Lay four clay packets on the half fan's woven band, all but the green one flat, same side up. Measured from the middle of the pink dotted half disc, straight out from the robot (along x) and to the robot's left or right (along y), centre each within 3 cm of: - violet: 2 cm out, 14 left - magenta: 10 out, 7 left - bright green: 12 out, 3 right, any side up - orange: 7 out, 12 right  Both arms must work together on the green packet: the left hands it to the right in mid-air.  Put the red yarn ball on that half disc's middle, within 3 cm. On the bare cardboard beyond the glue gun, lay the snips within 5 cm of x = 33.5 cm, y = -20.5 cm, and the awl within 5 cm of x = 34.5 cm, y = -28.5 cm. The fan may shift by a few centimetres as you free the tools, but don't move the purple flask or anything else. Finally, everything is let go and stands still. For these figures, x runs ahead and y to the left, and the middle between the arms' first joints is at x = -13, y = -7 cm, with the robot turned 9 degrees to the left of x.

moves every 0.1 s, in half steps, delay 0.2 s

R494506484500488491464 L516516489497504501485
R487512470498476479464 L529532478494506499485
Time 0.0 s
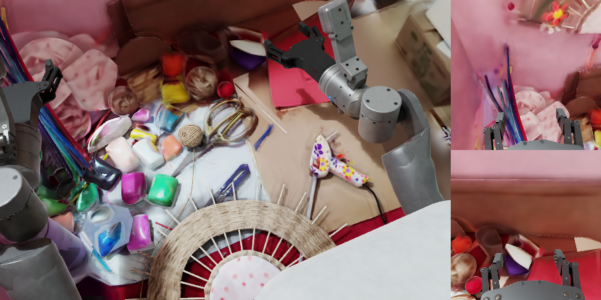C567 R527672385451529582586501551072e595665258 L421643346477529593597500524072e458666220

R488514464498472475477 L538542473492508499491
R486512463500472476494 L538542473492510499500
R487512466500472476500 L538544473494510499500
R485512465500470476500 L538542473493508501500
R487510466500470476500 L539544471491508500500
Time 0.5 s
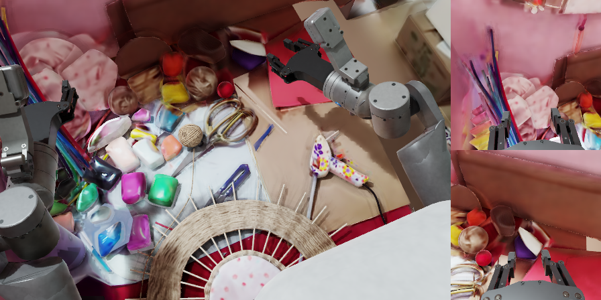C567 R524676377441540570572488568037e604662262 L428650340483534593598501518058e459666213

R487510466500472476500 L539542471492510499500
R487510466500472476500 L539542471492510499500
R485510465500472476500 L538540473494508499500
R487510466500472476500 L538540473494508499500
R485510465500470476500 L539544471491510500500e493492457
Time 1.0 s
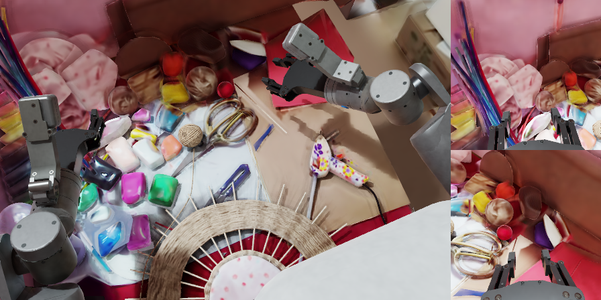C567 R521679367435555552547476585037e615655272 L438661334490540591599502510058e460666203

R486510468500472476500 L539542471491510500500e490490458
R488512468500472476500 L537542471493508501500
R489512467500472476500 L538542473494508499500
R488512468500472476500 L539542471492508499500
R486510468500472476500 L539540471492510499500
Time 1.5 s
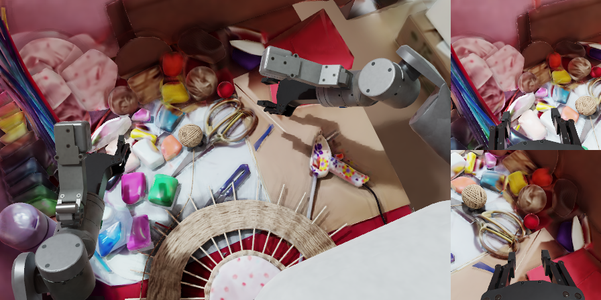C567 R517683356438571532514470594037e619646284 L448672326498546589600502502058e460664193

R488510468500472476500 L539540471494510499500
R488510468499472478500 L536542472493508501500
R487510470501472478500 L539544471491508500500
R487510470502470477500 L539540471492510499500
R486512468500470476500 L539540471494510499500
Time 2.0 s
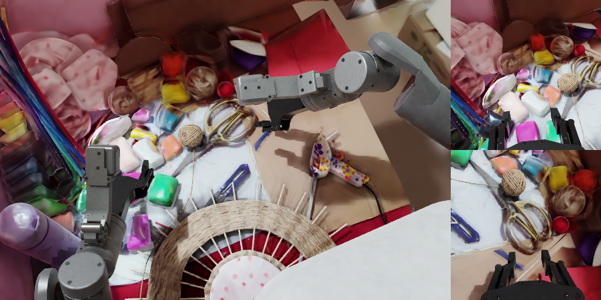C567 R514686347447583517486471595037e617640295 L457681320504551586600502495058e461662186

R483510469499472478500 L536540472494508499500
R484510467499472478500 L539542471492508499500
R484510467500472476500e462456551 L533536475494508499500
R482510466500470476500e459450554 L527530479494506499500
R486508472502470477500 L514518489
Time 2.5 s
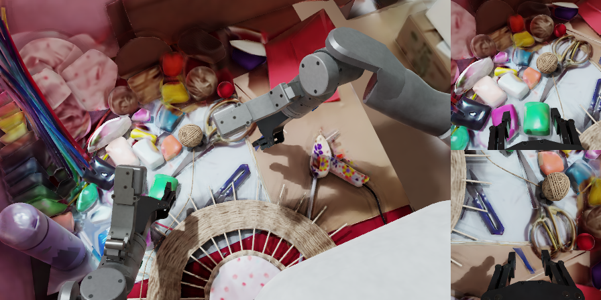C567 R510691336465594503453480586037e608633306 L467691313511556582599500486058e461660180

R486508472501472478500 L504508495
R490506483499484487500 L499504497
R491504485500486489500e471460526 L499504497
R493508482499484487500e467452531 L499504497
R492504488502484486500 L499504497
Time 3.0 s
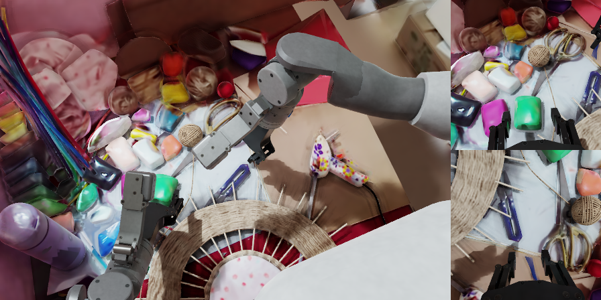C567 R508693329481598496434490575037e598625314 L469693312512557581599500485058e461659179

R493502490502488490500
R495502491501490492500
R496504489500490491500e475466517
R494504489500490491500e470458517
R495502496502488490500
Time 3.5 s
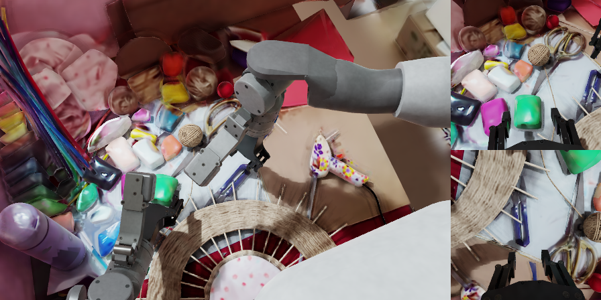C567 R507694325491599494426497567037e591619319 L469693311512557581599500485058e461659178

R494502493501490494500
R497502497
Re496482505
Re496484505
R500498504
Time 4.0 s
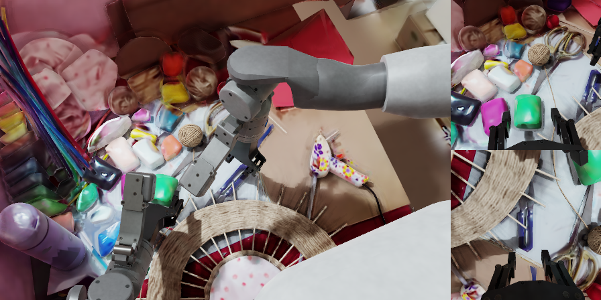C567 R506695324496600493422501562037e587614321 L469693311512557581599500485058e461659178

hold
hold
hold
hold
hold
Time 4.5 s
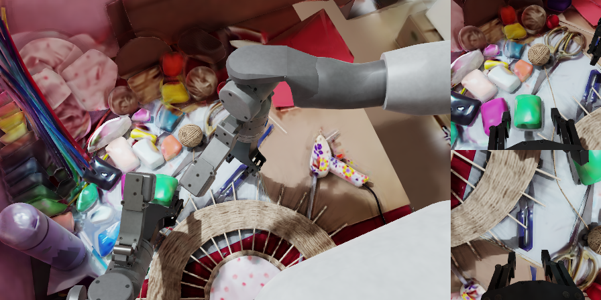C567 R506695324496600494421500562037e587613321 L469693311512557581599500485058e461659178

hold
hold
R499522497
R500542496500502500500
R503548493
R502544495e488494501
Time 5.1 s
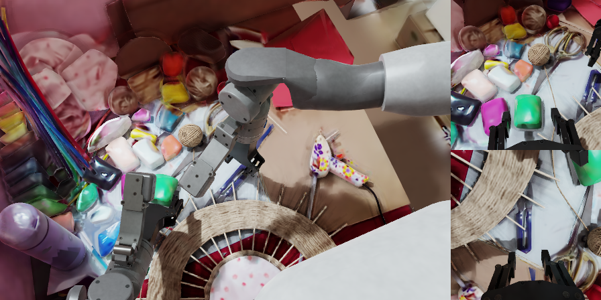C567 R506697324495600495422500562037e586613321 L469693311512557581599500485058e461659178

R502538496e487486505
R506532507
R503524503
R503520499
R501510498500500500464e495492502
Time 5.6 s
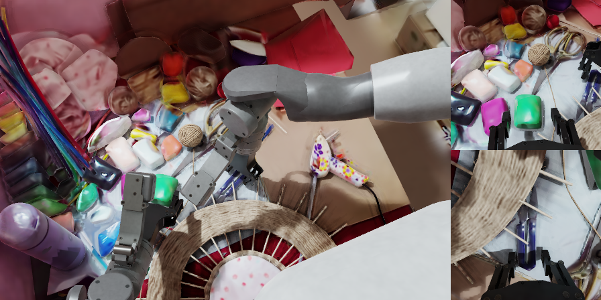C567 R506707324496600494422500563037e584614321 L469693311512557581599500485058e461659178

R501504498500500500464e496488505
R504502502501500498477
R502502501500500500478
R502502501500500500478
R497498512500506500490
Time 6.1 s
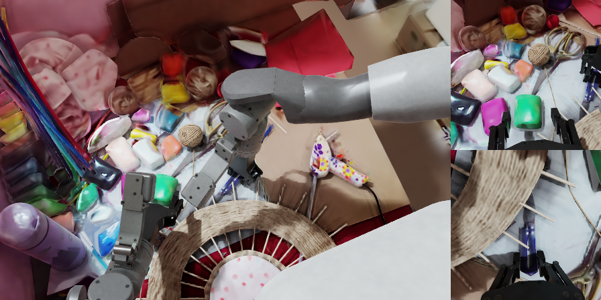C567 R506709324496600494422500563023e583613321 L469693311512557581599500485058e461659178

R494494524500512500490
R490494533500516500490
R485496533500518500490
R484490530500518500490e481486504
R486484527500516500490e482480505
R490448526503508499490
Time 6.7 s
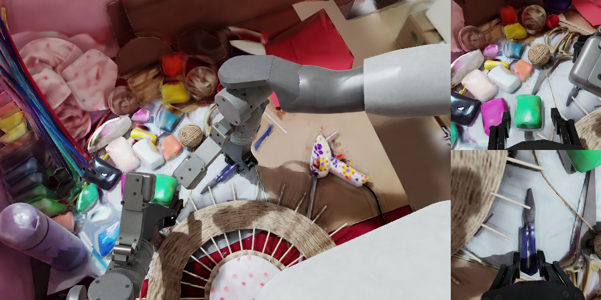C567 R504708330495600495431500572023e581613321 L469693311512557581599500485058e461659178

R494420513
R495442507
R498480505
hold
hold
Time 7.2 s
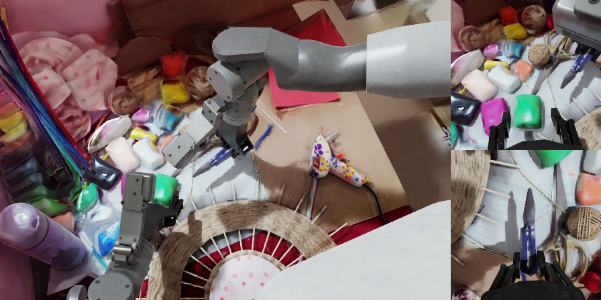C567 R502697333495600496434500575023e581606323 L469693311512557581599500485058e461659178

R522500510
R544500519500496500490
R556502527500494500490 L501524503
R556502527500494500490 L502546505
R556502527500494500490e537472501 L506554507
R554502526e533470499 L506546511500502500500
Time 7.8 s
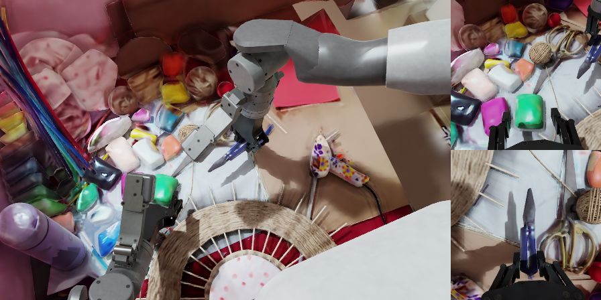C567 R512697338495600495432500573023e588604323 L468698312512557581599500485058e461659179

R555500533503494499490 L504534511
R555500529500494500490 L504526511
R555502529500494500490 L506510507501502498463
R555502529500494500490 L505500504501502498463
R556502527501496498490 L502500501500500500475
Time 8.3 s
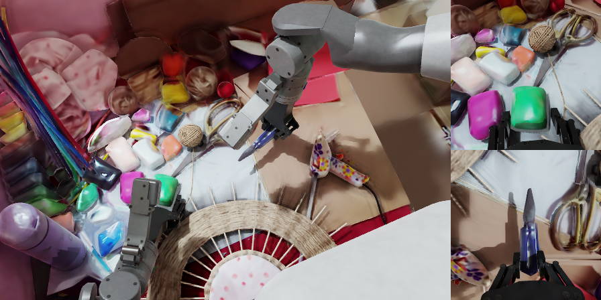C567 R525698345495600495427500569023e597600322 L469706314513557581599500484047e461660180

R557502530501496498490e527480494 L502500501500500500478
R555502529500494500490e525480493 L502500501500500500478
R556500531502496501490 L504500502500500500478
R549506528500496500490 L504484502
R542514523 L502468501
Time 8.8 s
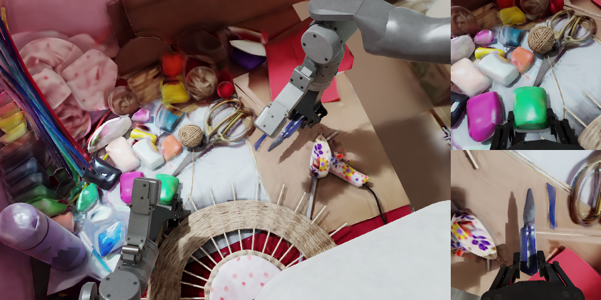C567 R538699350495600494424500565023e603597320 L469706314513557581599500484043e461660181

R528518515501498498490 L501456503
R516518507 L498460504
R507514503 L498466504
R505512502 L497470503
R504510502 L499474502
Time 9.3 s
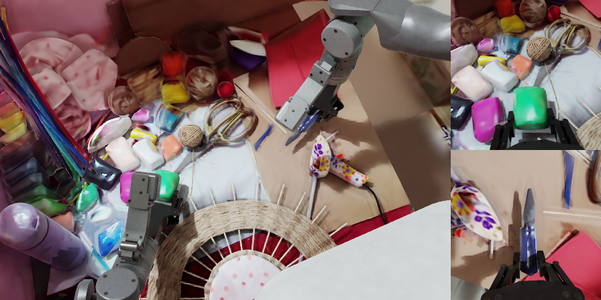C567 R545702355496600494422501563023e607598319 L469700314513558580599500484043e461660181

R503508503e494492504 L499480502
R501512503e492492503 L499488502
R501512503 L497494503
R498514499 L497496501
R498512499 L497496501
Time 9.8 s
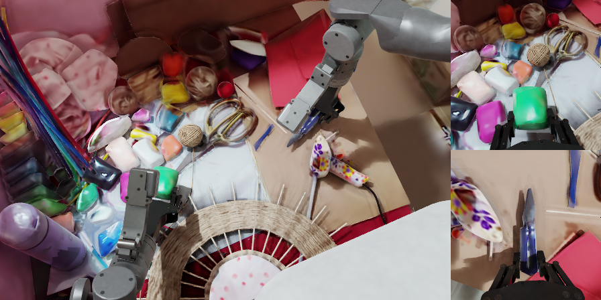C567 R546705355496600494422501563023e606598320 L469696314513558581599500484043e460660181

R498506499500498500514
R500500500500498500514
R500500500500500500511
hold
hold
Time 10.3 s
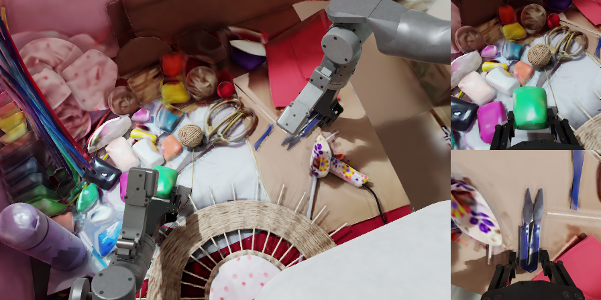C567 R546706355496600494422501563035e605598320 L469695314513558581599500484043e460660181

hold
R499478502 L518490513507508505490
R499458502 L535480524515516511490
R486448498500498509532 L544478528518520513490
R473448492498496514532 L544482528518520513490
R466452487499496517519 L544480528518520513490
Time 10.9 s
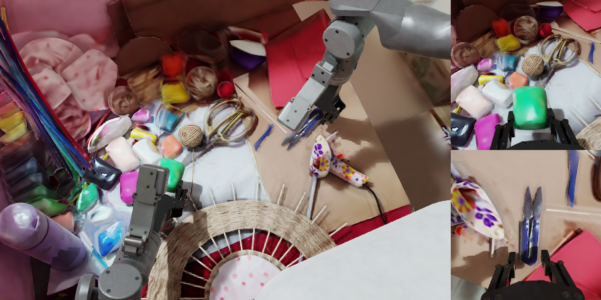C567 R545700355494600494422499562048e607596319 L474692318517551584597509476043e457660183

R463454486498496519500 L545480527517520512490
R457458483497496523500 L545480527517520512490
R455462484497496523500 L544480528518518513490
R457464483497494523500 L544480528518518513490
R457462483498494523500 L544480528517520512490
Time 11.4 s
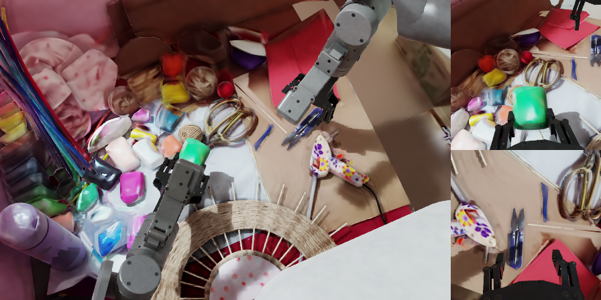C567 R535689350477597490421487559067e612593317 L485686325526539588589525462043e453661188

R457462483497496523500 L542480528517520512490
R455462482497496523500 L541480527518518513490
R455464482497496523500 L534484522515514511490
R456464481497494523500 L529488517511512509490
R458464481497494523500 L517494510507508505490
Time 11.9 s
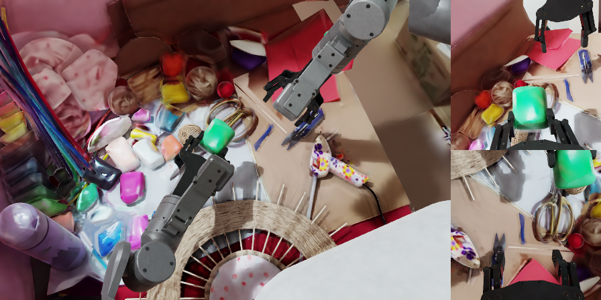C567 R525681346460591487422474557067e615593316 L495680332536529589580539455043e450662194

R462468483497496521500 L507500503
R476480489499498513500
R480482491498498510500
R478480490497498512500
R480482491498498510500
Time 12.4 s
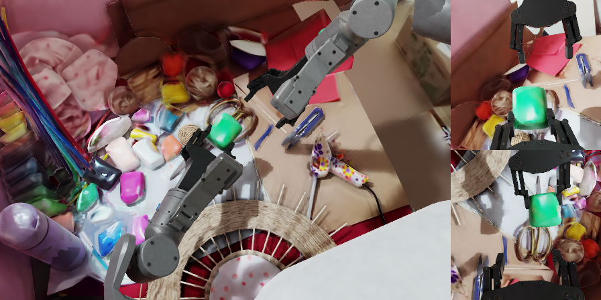C567 R515673342446582482425462554067e616594315 L497679333539527588577544453043e449662197

R484486493499498508500
R489492495499498506500
R491494496500498504500
R489490495499498506500
R487488494499498506500
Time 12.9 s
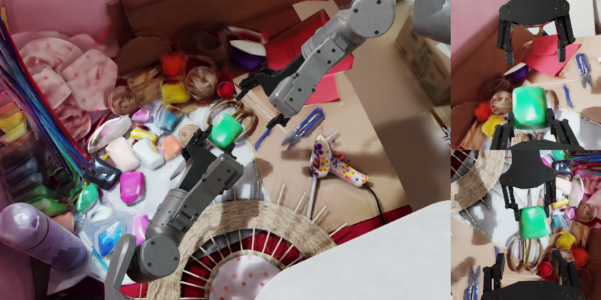C567 R512670341441579481426458553067e617595315 L497679333539527588576544453043e449662197

R489490495499498506500
R489490495499498506500
R493494497
R496496498
hold
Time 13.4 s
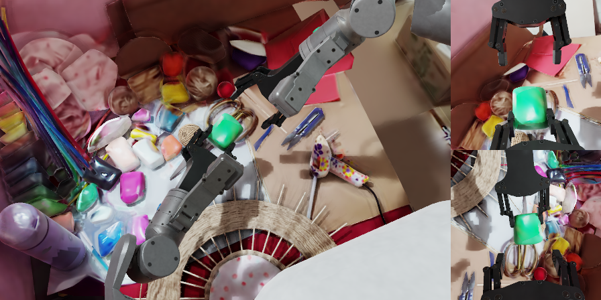C567 R509668340438576480428455552067e616595315 L497679333539527588576544453043e449662197

hold
R485514494
R475528491
R478532490
R484526493
R487522494
R489518495
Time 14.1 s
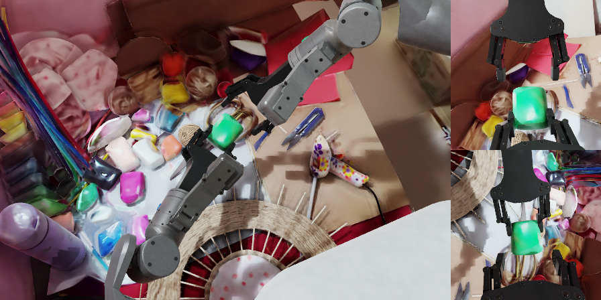C567 R504673338437575479428454552067e613597317 L497679333539527588576544453043e449662197

R493516497
R492514499
R492514499
R493514497
R496512498
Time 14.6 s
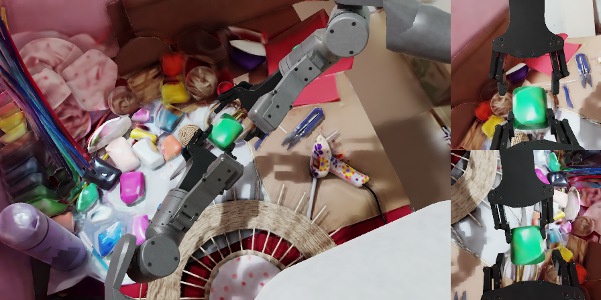C567 R502676337437575479428454552067e611598318 L497679333539527588576544453043e449662197

R500506500498502499460
R502502501500502500460
R502502501501500498467
R502502501501500498477
R502502501500500500477
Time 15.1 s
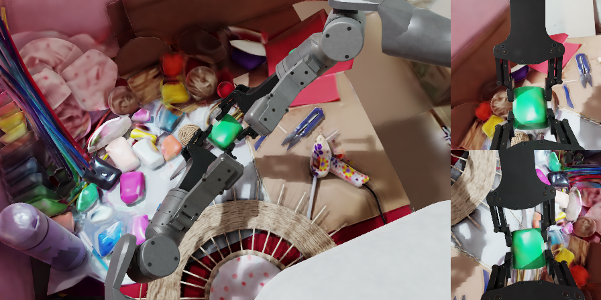C567 R501677336437575479428455553044e610599318 L497679333539527588576544453043e449662197

R502502501500500500477
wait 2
L500498500498500499526
L500498500498500499526
L499498502500500500520
L497500501500498500505
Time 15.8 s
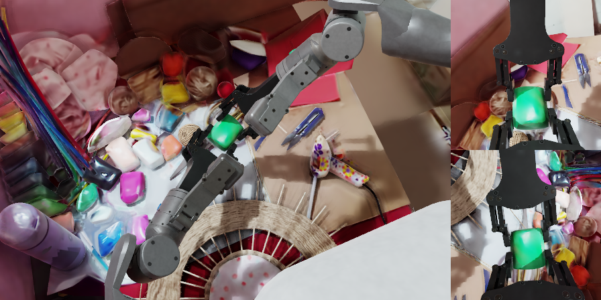C567 R501677336438575479428455553044e610599318 L498679333540527588576543452057e449662197

L489494480
L481490459
R506510481490506498490 L474492449
R513520460480510496490 L474492449499496497500
R517528446476510494490 L471498452495490496486
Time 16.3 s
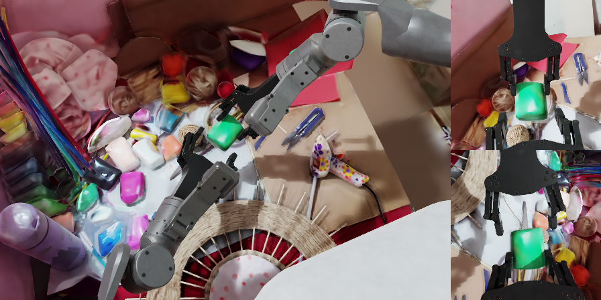C567 R502678336437575479429456556044e611600318 L494677327539527588577543453069e447659191

R518530445476512494490 L470506454492488492485
R521528444475512493490 L467516457490482489491
R520528445475510493490 L464522458486476487500
R520528445476510494490 L464524458485474485500
R518528445476512494490 L463524460487474485500
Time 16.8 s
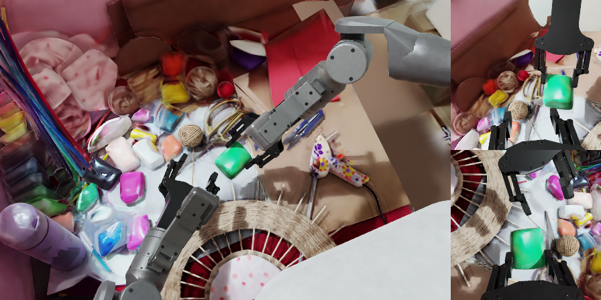C567 R505684324438573470434472570044e614602316 L487678317530529591585535460055e447654179

R518528445476512494490 L461526459487474485500
R518528445476510494490 L463526460485474485500
R517532453478510495490e513528486 L461526459485474485500
R514534458481510494490e510530487 L463522460487474485500
R510534467486506496490 L461524459487474485500
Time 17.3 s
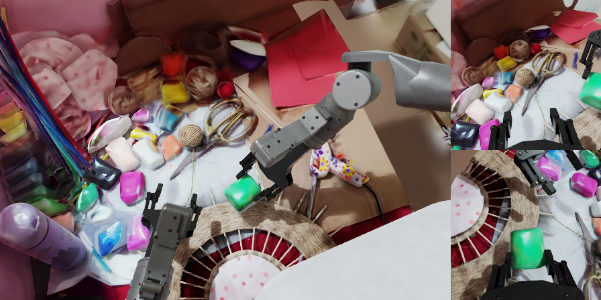C567 R510692310438569462442493581044e617607313 L476685306511539592597517481055e456650167

R506536476492504499490 L462524461485474485500
R501534487 L461526461485474485500
R500528491 L462522461487474485500
R499514497498498499518 L461524459487474485500
R499504497498498499518 L464522462487474485500
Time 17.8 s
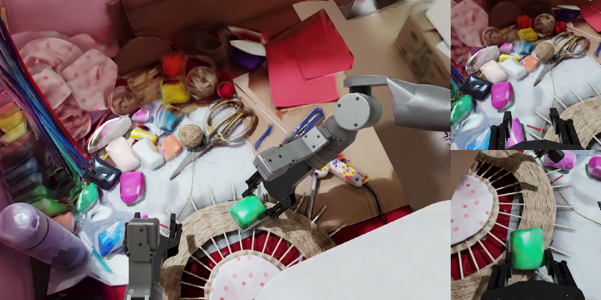C567 R512700305438567460445500584044e618612312 L467690298497548588600504501055e465647160

R499502497500498500513 L469520467490478489500
R499500497 L475514473491484491500
R503482499 L485510485493492495500
R505466502 L495500496
R504472506
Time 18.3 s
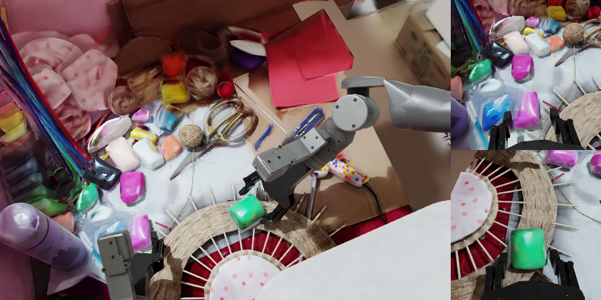C567 R512701305438567459444500583060e617612312 L459695290487557581598495519055e473645157

R504474506
R505472504
R504472506
R502478505
R502480505
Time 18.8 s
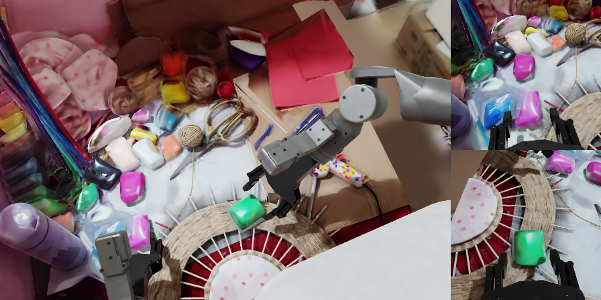C567 R514694306439567458444500583060e620609311 L459695290487557581598494520055e474645157

R501482503
R503482503
R503482503
R500484504
R499490502
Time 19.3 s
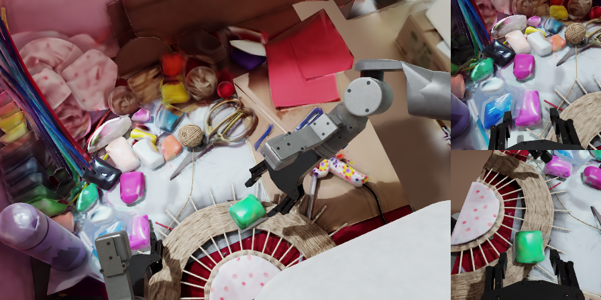C567 R515690306439567458444500583060e621607311 L459695289487557581598494520055e474645157

R499494502
hold
hold
hold
hold
hold
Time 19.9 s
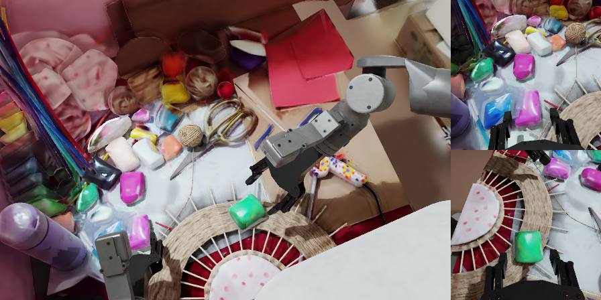C567 R515689307438567459444500583060e621606311 L459695289487557581598494520055e474645157

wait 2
R483502514502502495491 L500520504
R466504527507502490491 L500538509500504500500
R453502532509500491494 L501540512
R451504535509500491500 L499534513
R451504535507502490500 L500526511
R452502534508502488500 L500520509
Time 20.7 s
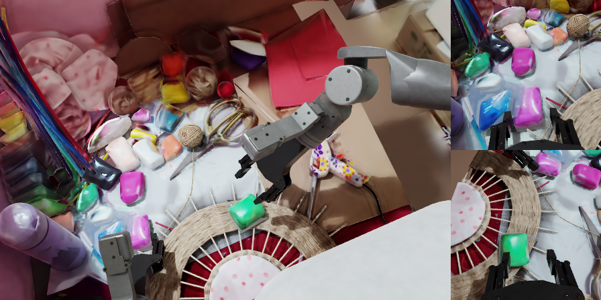C567 R507690313443574463445501584052e613606315 L459702291488558581598494518055e473647159

R454502534509500489500 L500510504502500501462
R452502534509500491500 L501502503502500501462
R454504534508500488500 L501500503500500500476
R454504534508500488500 L502502501500500500479
R453502536509502489500e439504510 L501500503500502500480
